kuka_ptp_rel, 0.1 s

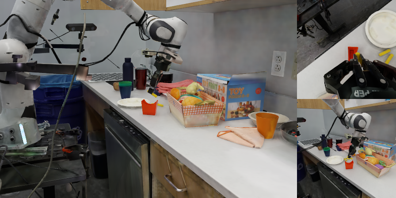R joints -7 26 9 -100 8 106 32, 564 53 114, -34 20 -92, 57 82 -3, 12. Camera 90 -1118 372, 36 91 -23, 93 -37 0

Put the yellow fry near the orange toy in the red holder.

PTP_REL {A1 -0.01, A2 0.07, A3 0.01, A4 0.11, A5 0.06, A6 -0.08, A7 -0.10}
GRIP(0.1)
